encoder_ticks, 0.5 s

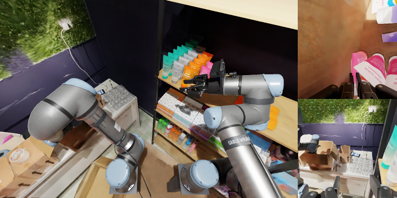R joints -83 -52 -125 -43 137 -32, 327 -108 670, 43 79 -44, 88 -48 0, 55. L joints -25 -122 -115 -31 112 -3, 259 696 143, -33 19 -93, 86 -33 -38, 8. Camera -92 57 1097, 62 0 -78, 0 -100 0
1107,1453,628,1558,3605,1681,55,1766,659,742,1696,3327,2015,8

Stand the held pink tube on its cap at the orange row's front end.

1410,1244,617,1862,3471,1815,55,1771,851,761,1489,3316,2021,0
